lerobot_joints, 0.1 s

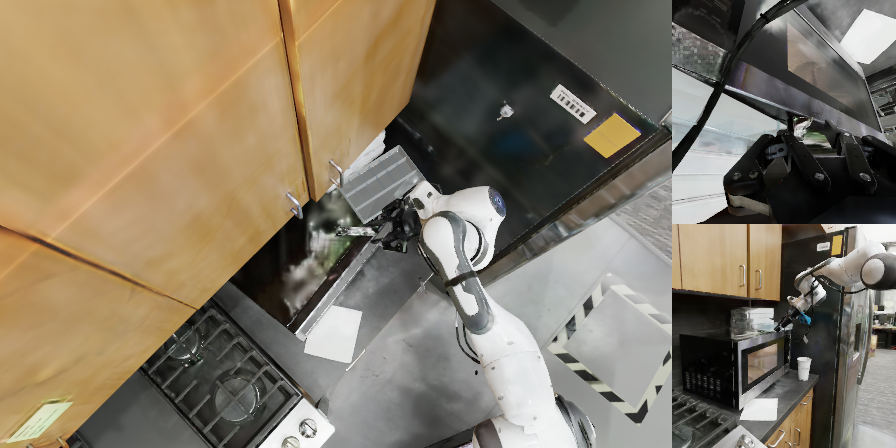R joints 12 20 -22 -89 56 110 -96, 717 83 326, 26 65 -72, -93 37 0, 46. Camera 437 300 1589, 26 -10 -96, -37 -93 0
{"j1.pos": 12.2, "j2.pos": 19.8, "j3.pos": -22.2, "j4.pos": -89.2, "j5.pos": 55.9, "j6.pos": 109.7, "j7.pos": -95.8, "grip.pos": 51}

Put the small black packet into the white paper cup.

{"j1.pos": 12.0, "j2.pos": 19.7, "j3.pos": -21.8, "j4.pos": -89.5, "j5.pos": 56.6, "j6.pos": 110.2, "j7.pos": -96.0, "grip.pos": 51}
